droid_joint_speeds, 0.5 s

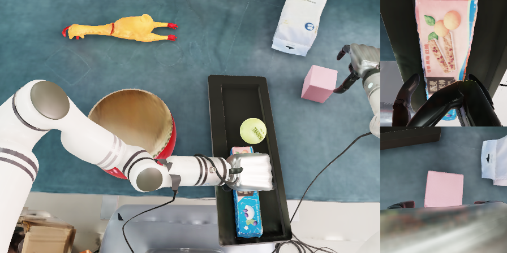R joints 38 -78 19 -67 -38 35 -25, 530 -400 101, 22 47 -86, 97 -22 13, 89, tips -21 73 137, -30 150 143, -31 76 88, -43 82 70, -59 83 58. L joints -85 -105 -10 -86 51 27 58, 246 -141 49, -27 0 -96, 4 -100 -1, 71, tips 29 80 130, 47 141 141, 41 79 87, 54 83 72, 65 79 56. Camera -2 -6 863, 45 -1 -89, -1 -100 0

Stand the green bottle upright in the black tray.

[0.00, 0.00, 0.00, 0.00, 0.00, 0.00, 0.00, 0.11, 0.000, 0.000, 0.000, 0.000, 0.000, 0.000, 0.000, 0.000, 0.000, 0.000, 0.000, 0.000, 0.000, 0.000, 0.000, -0.13, 0.26, -0.05, -0.19, -0.15, -0.04, -0.02, 0.25, 0.000, 0.000, 0.000, 0.000, 0.000, 0.000, 0.000, 0.000, 0.000, 0.000, 0.000, 0.000, 0.000, 0.000, 0.000]
